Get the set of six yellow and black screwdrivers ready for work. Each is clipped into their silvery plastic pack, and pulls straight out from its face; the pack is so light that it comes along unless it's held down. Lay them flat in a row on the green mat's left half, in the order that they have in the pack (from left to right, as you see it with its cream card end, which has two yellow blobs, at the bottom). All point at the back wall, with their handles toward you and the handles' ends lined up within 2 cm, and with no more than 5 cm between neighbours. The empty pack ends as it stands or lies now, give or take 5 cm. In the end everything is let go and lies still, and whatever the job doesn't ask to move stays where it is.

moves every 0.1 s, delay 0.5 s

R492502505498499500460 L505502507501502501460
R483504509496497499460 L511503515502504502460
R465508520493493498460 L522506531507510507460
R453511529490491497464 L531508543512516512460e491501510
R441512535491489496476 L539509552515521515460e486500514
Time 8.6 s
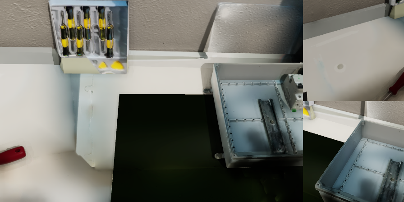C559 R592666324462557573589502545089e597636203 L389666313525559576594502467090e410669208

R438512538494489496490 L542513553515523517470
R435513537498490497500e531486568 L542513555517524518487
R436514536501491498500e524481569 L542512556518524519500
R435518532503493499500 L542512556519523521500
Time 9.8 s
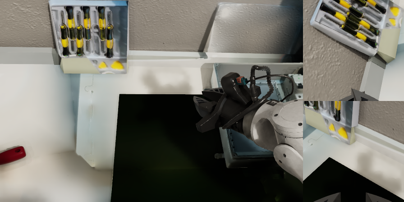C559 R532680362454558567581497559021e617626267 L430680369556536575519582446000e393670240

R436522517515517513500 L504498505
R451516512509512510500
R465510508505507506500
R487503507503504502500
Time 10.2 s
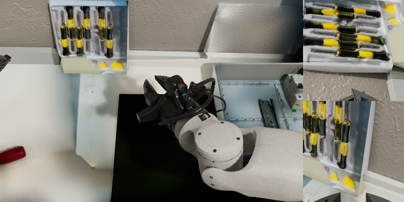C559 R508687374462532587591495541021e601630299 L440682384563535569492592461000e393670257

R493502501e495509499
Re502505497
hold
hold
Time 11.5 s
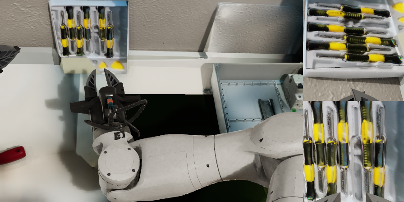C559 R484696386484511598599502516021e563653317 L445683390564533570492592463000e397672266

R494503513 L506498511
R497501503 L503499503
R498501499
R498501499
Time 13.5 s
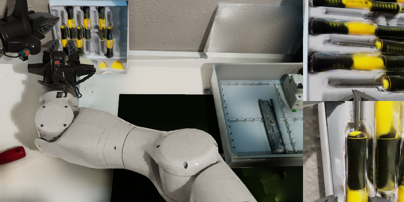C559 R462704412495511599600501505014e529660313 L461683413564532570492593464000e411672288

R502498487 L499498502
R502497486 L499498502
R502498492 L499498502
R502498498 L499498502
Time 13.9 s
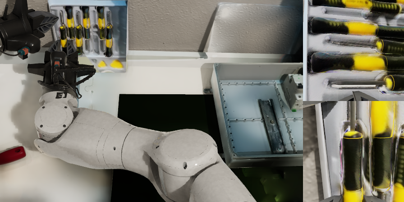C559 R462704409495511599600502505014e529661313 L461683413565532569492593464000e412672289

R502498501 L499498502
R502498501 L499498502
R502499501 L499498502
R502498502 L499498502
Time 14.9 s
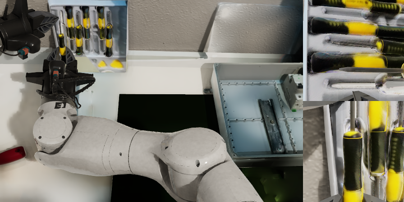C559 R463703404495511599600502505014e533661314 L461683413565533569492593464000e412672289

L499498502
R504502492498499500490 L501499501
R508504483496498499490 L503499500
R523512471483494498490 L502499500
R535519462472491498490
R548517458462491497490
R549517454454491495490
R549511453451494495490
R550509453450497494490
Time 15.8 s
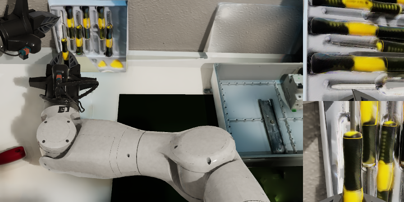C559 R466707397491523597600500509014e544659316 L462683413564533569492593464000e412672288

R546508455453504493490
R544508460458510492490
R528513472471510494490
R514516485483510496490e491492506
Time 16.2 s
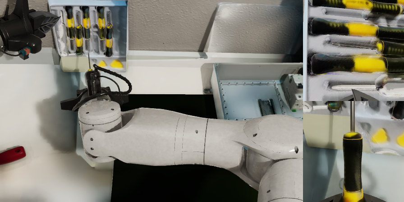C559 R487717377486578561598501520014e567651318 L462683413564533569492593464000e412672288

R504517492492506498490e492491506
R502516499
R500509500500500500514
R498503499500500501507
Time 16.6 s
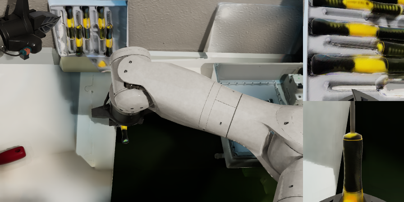C559 R504722360498600507600501510014e572645318 L462683413564532569492593464000e412672288

R498501499500500501505
R498501499e499494502
R498500499e499494502
hold
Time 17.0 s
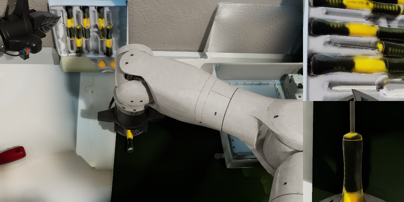C559 R506728358501600500600499504015e570644320 L462683413564532569492593464000e412672288

hold
hold
hold
hold
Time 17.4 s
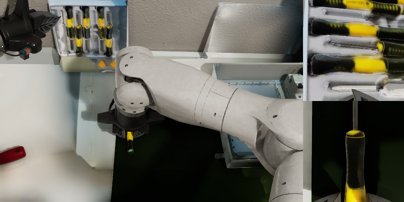C559 R505728358500600500600500504021e570644320 L462683413564532569492593464000e412672288

hold
hold
hold
R500492500
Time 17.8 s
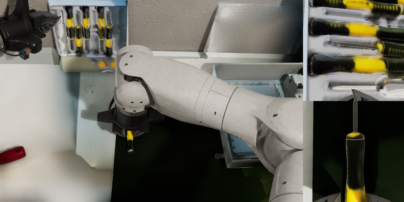C559 R505728358500600500600500504021e570643320 L462683413564532569492593464000e412672288

R500484500501499500500
R493476514512493504500
R486473526522489508500
R474469536532488510500e518488496
R467467544539489511500e513492496
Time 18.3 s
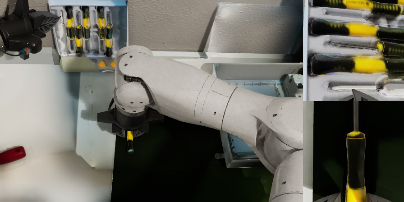C559 R505727358500600500600500505021e571642320 L462683413564532569492593464000e412672288

R464466544542491510500
R464466542542494510500
R462466538543498510500
R461465537544501509500
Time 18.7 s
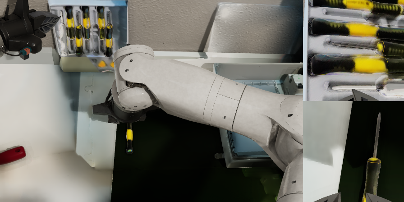C559 R498716369489595529598506518021e574640319 L462683413564532569492593464000e412672288

R465469534542504508500
R469472535540507508500
R479485528527506505500
R487495520515504503500
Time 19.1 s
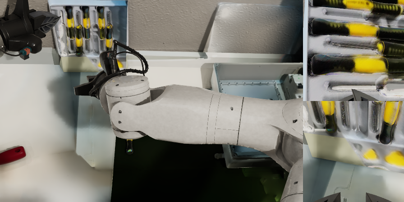C559 R483699389473555579595505530021e572641319 L462683413564532569492593464000e412672288

R498498513507503501500
R501502504
R502502501
R502501501
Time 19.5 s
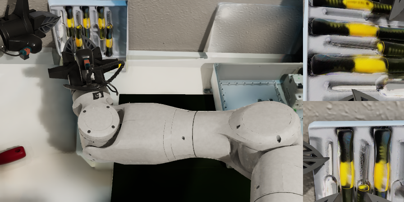C559 R470687402475503597597501525021e558649321 L462683413564532569492593464000e412672288

R502501500
R502501500
hold
hold
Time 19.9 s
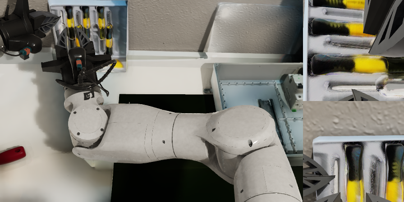C559 R469686405477496597597501523021e551652320 L462683413564532569492593464000e412672288

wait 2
R499500506
R498500511
R495498517
R494498519
R496498516
R497499511
R497499505499500500480 L498500502
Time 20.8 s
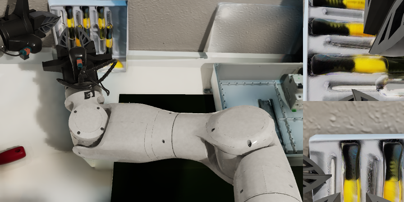C559 R469686407478497597597500522021e550652320 L462683413564532569492593464000e412672288

R498499502499500500480 L496499503
R500498499500500501488 L496498503
R500498497500499501488 L496499503
R500497492500499500488 L496499503
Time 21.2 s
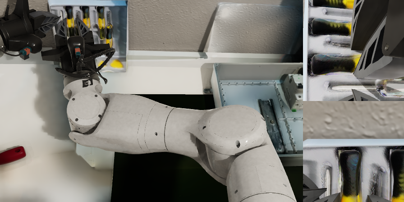C559 R467686413478496597597500522021e547652320 L462683413564532570492593464000e412672288

R500497489 L497499503
R500497486 L499499501
R501497485 L501500499
R500497491
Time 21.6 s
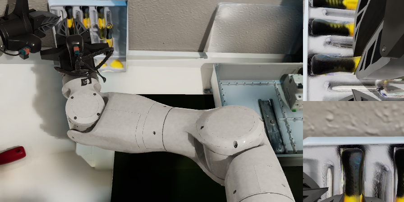C559 R467686413477498597597501523013e547652320 L462683413565532569492593464000e412672289

R500498498
R501498501
R501498501
R500498501
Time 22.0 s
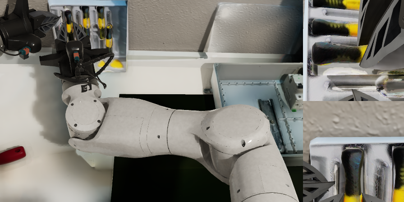C559 R467685407477498597597501523013e549651321 L462683413564532569492593464000e412672289

R500498501
hold
hold
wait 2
R502500495497493499490
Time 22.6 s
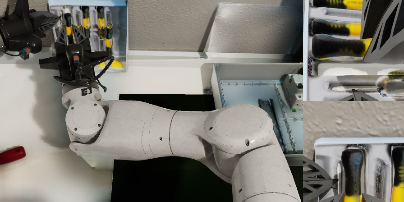C559 R467685407477497597597501523013e552650321 L462683413564532570492593464000e412672288

R504500489494486497490
R516502481491474490490
R522505472490463484490
R537507471493460478490
R538508471497459476490
R527504485499476485490
R528507485502474484490
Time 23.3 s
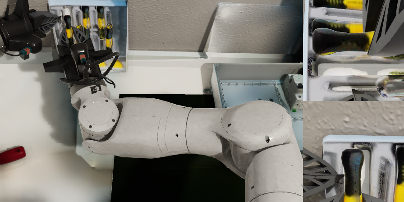C559 R467686401455507589589497545013e563644320 L462683413564532570492593464000e412672288

R528514469504459478490
R543517475510455475490
R541518475513453476490
R537523473514452477490
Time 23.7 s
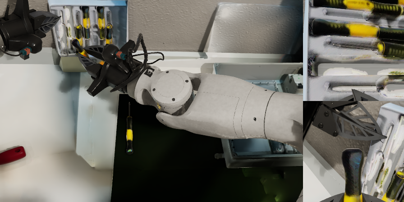C559 R479688391423530556552481583013e585629316 L462683413564532570492593464000e412672288

R534524474516452478490e475498514
R531530474517452477490e474500513
R527531475518453477490
R521536477519456472490
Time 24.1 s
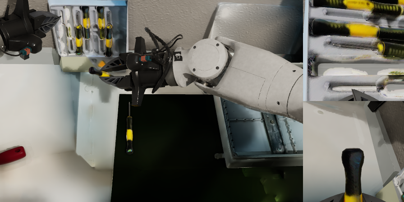C559 R492695376416555505482464592013e585622316 L462683413564532570492593464000e412672288

R518539479520459469490
R507538483517469473490
R503537488514479477490
R500528493507490488490e484511505
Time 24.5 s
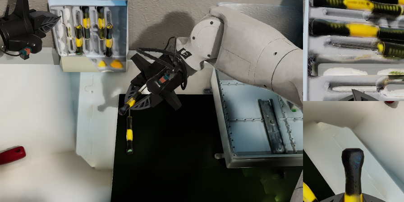C559 R506707365449582473418464545013e576619321 L462683413564532570492593464000e412672288

R498521493501496497490e494515502
R500511499500500500514
R499504500500500500508
R499500500500500500505
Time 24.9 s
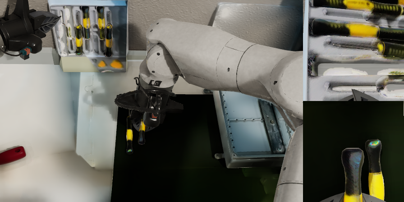C559 R513722361497599485400497498013e566617324 L462683413564532570492593464000e412672288

hold
hold
hold
R499493501
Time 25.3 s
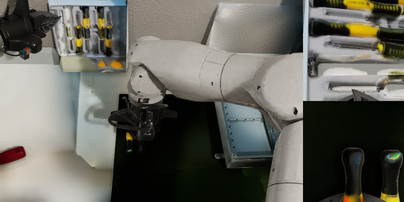C559 R513727359501599486400500495023e563620325 L462683413564532570492593464000e412672288

R499485502
R492479513507490504500
R485479523513481508500
R472479534524480510500
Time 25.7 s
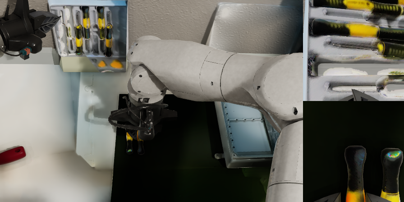C559 R513727359501599486400500495021e563619325 L462683413564532570492593464000e412672288

R463480543532482511500
R456479541537488511500
R455479541540496511500
R453479536540504510500
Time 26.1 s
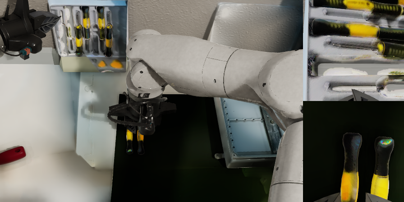C559 R509721364497600495402496481021e565617324 L462683413564532570492593464000e412672288

R454480534540509509500
R455482528534515509500
R461485527528520510500
R471490522519516508500
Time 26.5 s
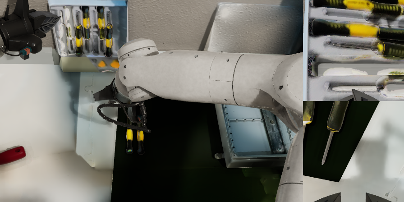C559 R493711385480586547407498464021e565618324 L462683413564532570492593464000e412672288

R481497516510511505500
R494499511504507503500
R497500504
hold
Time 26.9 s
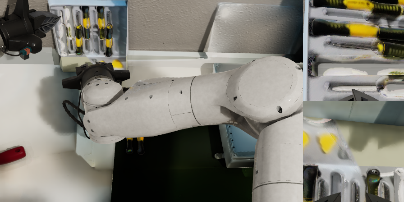C559 R477702400487547587401499486021e551626326 L462683413564532570492593464000e412672288

hold
hold
hold
R500502505
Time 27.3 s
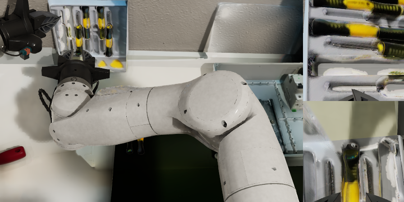C559 R472701404494539592400495495021e539633325 L462683413564532570492593464000e412672288

R500504510
R499506516
R498507518
R499505515
R499504510
R499502505500500500480 L498499502
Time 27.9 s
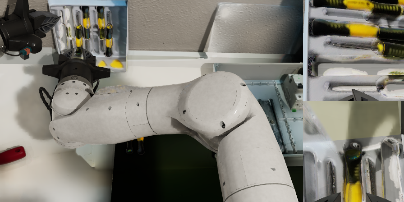C559 R472702406494539592400494496021e538634325 L462683413564532570492593464000e412672288

R499501501500499500480 L495499504
R500500498500500500487 L495498503
R500499496500500500487 L496498503
R500499491500499500487 L496498503
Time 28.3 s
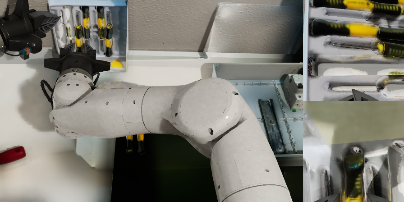C559 R472704412494539592400495496021e536637324 L462683413564532570492593464000e412672288

R500499488 L496498503
R502498486 L499499501
R502497486 L501500499
R501498491
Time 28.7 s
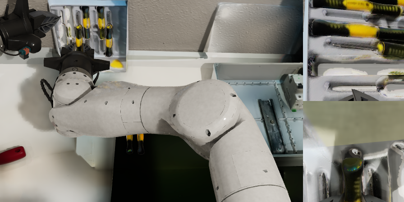C559 R472704412494539592400494496014e536637324 L462683413565532569492593464000e412672289

R501499498
R502499501
R501499501
R501499501
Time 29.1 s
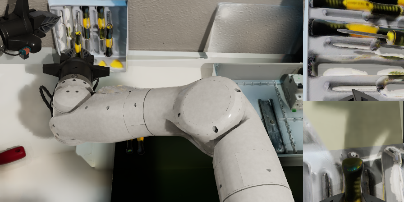C559 R472704406493539592400494495014e537636325 L462683413564532569492593464000e412672289

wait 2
R504501493495502499490
R507502485489504498490
R518508474476506497490
R529514466466508496490
R540514463461508498490
R543515461459506500490
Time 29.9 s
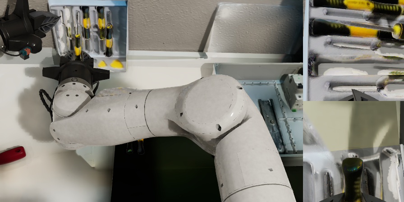C559 R473704404495542591400495496014e539634325 L462683413564532570492593464000e412672288

R548514461459504501490
R549513461461502502490
R550512462464499503490
R550512462466497504490
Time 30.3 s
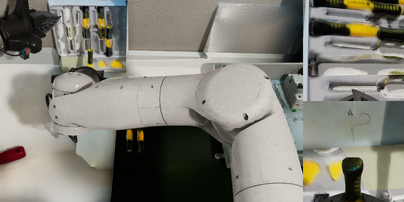C559 R483711390506578563400502507014e548629326 L462683413564532570492593464000e412672288

R545513464471496504490
R541513468476495503490
R526516478485495502490e505501498
R515519489492497501490e497501501
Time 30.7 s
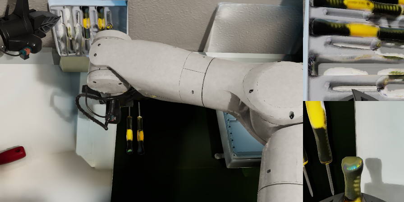C559 R503717372505599510400505505014e562627325 L462683413564532570492593464000e412672288

R505516495496498500490
R500514499
R498509499500500500514
R498504498500500500507
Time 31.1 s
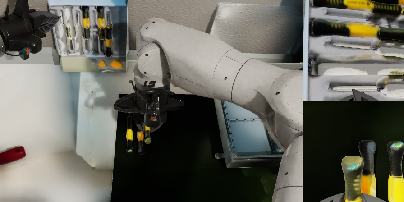C559 R518722359501597475400500497014e569629323 L462683413564532570492593464000e412672288

R498501498500500501505
R498501499
hold
hold
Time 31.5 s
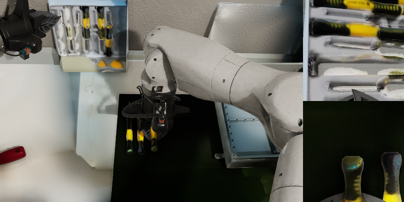C559 R520727359502596473400501495015e568630323 L462683413564532570492593464000e412672288

hold
hold
hold
hold
